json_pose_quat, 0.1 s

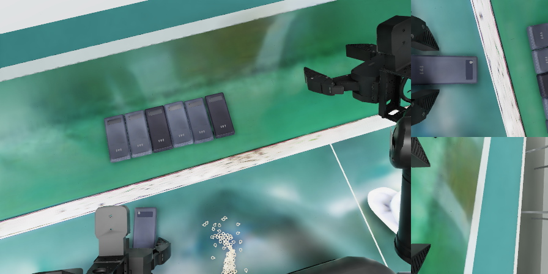R 479 -345 122, 77 21 -60, 25 -97 -2, 108. L 222 125 16, 30 -8 -95, -26 -97 0, 61. Camera 150 12 743, 34 -10 -93, -28 -96 0
{"right": {"position": [0.479, -0.345, 0.122], "rotation": [0.063, -0.888, -0.108, -0.442], "gripper": 0.108}, "left": {"position": [0.222, 0.125, 0.016], "rotation": [0.020, 0.979, -0.130, 0.156], "gripper": 0.061}}

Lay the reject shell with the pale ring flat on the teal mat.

{"left": {"position": [0.222, 0.125, 0.027], "rotation": [0.020, 0.979, -0.129, 0.155], "gripper": 0.062}}
